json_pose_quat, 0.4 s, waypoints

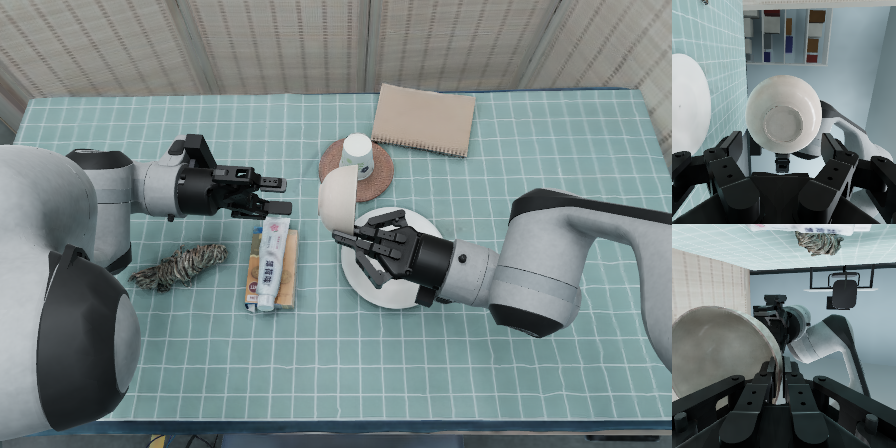R 486 10 207, 26 97 0, -97 26 1, 5. L 543 114 206, -1 -100 0, 0 0 100, 72. Camera 223 -6 860, 39 5 -92, 7 -100 -2
{"right": {"position": [0.486, 0.010, 0.207], "rotation": [0.560, -0.427, 0.563, 0.433], "gripper": 0.005}, "left": {"position": [0.543, 0.114, 0.206], "rotation": [0.706, 0.708, -0.002, -0.003], "gripper": 0.072}}

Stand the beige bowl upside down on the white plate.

{"right": {"rotation": [0.561, -0.426, 0.563, 0.433], "gripper": 0.000}, "left": {"position": [0.540, 0.070, 0.206], "rotation": [0.706, 0.708, 0.002, 0.000], "gripper": 0.057}}
